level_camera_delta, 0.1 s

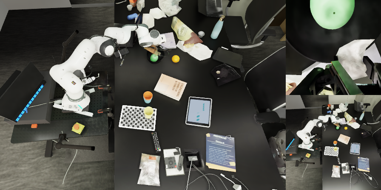R 125 1358 1213, 12 90 42, -84 -14 52, 46. Camera 1495, 0 89 46, 100 0 0

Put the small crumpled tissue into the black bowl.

R505503498499499501461
